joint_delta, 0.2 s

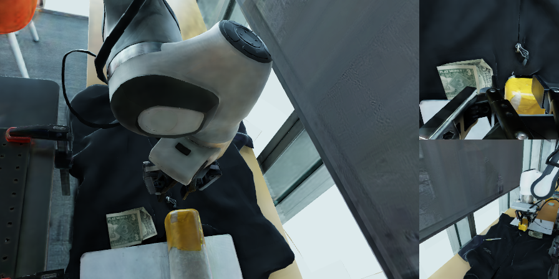R joints 0 32 1 -126 -2 158 91, 544 9 102, 0 0 -100, 100 2 0, 43. Camera 394 -242 589, 39 58 -72, 92 -21 32

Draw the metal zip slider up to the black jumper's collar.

R507564498553499510505499
